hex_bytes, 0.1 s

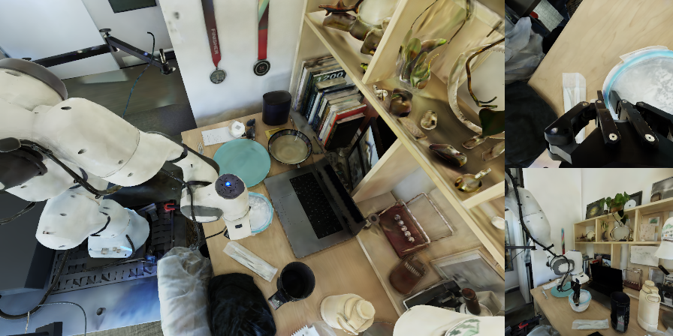R -46 866 253, 1 100 -1, 53 0 85, 20. Camera 954, 0 86 50, 100 0 0

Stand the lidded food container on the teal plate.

7FA8047FE7FC7F8802FFD
